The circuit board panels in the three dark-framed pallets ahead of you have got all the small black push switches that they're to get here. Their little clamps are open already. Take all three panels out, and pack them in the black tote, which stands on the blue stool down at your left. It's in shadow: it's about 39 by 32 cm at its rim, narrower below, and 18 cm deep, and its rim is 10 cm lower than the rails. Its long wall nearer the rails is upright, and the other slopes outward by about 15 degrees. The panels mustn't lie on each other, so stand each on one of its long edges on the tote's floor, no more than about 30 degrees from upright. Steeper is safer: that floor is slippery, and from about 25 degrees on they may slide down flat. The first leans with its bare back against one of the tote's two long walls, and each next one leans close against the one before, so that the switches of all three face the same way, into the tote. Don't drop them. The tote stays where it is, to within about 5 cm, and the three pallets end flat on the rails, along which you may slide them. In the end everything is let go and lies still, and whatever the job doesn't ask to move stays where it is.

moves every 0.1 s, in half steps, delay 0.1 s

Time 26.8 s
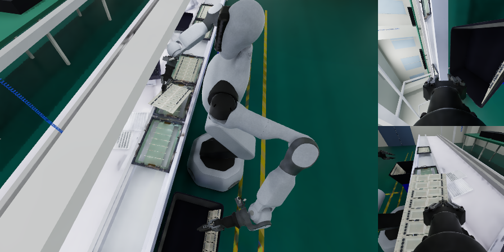C558 R454733465467571437411498546007e551647555 L515748256407531480534593487036e614656323

R490484469488508508494 L449462535507510525500e485504475
R491484465489508506494e507518501 L455472543505512518500
R490484464489510506494 L459474552504512517500
R489482461489510506494 L451470561504514517500
R489482458490510505494 L450470571502514515500
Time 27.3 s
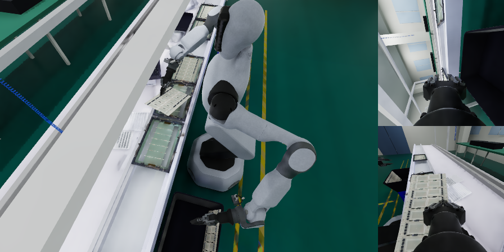C558 R452732458458564435416499554007e551650555 L504740266402515490517598488037e612658320

R488482454490510505494 L454472572501514514500
R489482452490508505494 L458474573501514514500e494498489
R489484452492508503494 L460476574502512513500e492496488
R488482454493510505494 L462480578502514510500
R489482452493510505494 L464480578499514510500
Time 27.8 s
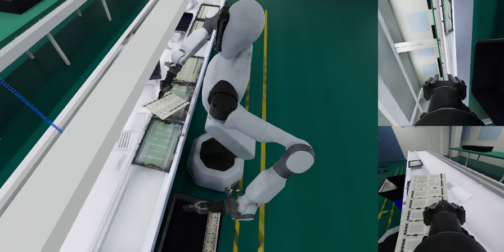C558 R449731448450559437421501562007e547653554 L495735282400506500506599486037e611659319

R491484454493508502494 L464480578498514509500
R489484452494506500494 L465478581499514510500
R488484454496508502494e471524493 L467478578499512510500
R489484452496508502494e473526491 L469480577498512509500e494500489
R492484452494508500494 L469482579498512509500e491496486
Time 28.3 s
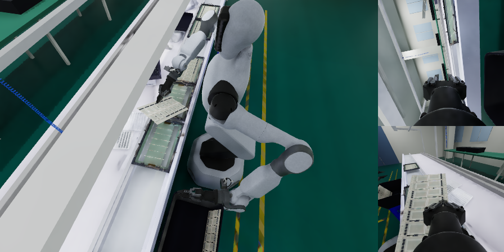C558 R447730438446558439427503568007e539656552 L488732298400500510498598482037e611660319

R489484455494506500494 L469482582497514506500
R489484455496506499494 L472482582497514506500
R488484454497508500494 L472480582496514507500
R489482452497508500494 L473482581496512507500
R491486454499506499494 L472482579497512506500
